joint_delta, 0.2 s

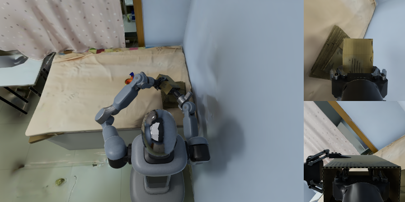R joints -56 83 33 106 51 -37 -8, 608 -116 219, 86 50 -7, 34 -66 -67, 58. L joints 1 -68 19 -91 -155 7 -67, 581 -106 238, 33 -66 -67, 38 -56 74, 79. Camera -165 28 1300, 49 -1 -87, -5 -100 -1

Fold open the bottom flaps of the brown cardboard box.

R500500500500500500500499 L510477450565507566485487
